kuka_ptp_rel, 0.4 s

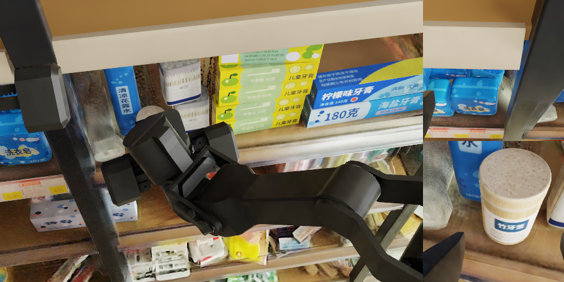R joints 44 111 60 11 25 18, 401 54 64, 79 17 -58, 23 -97 2, 55. L joints 0 69 73 -43 0 -1, 354 230 286, 78 0 -63, 1 -100 1, 85. Camera -33 45 731, 54 -8 -84, -15 -99 0

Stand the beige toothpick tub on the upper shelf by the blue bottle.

R: PTP_REL {A1 1.70, A2 -7.05, A3 -3.20, A4 -3.78, A5 0.17, A6 0.21}
R: GRIP(55.7)
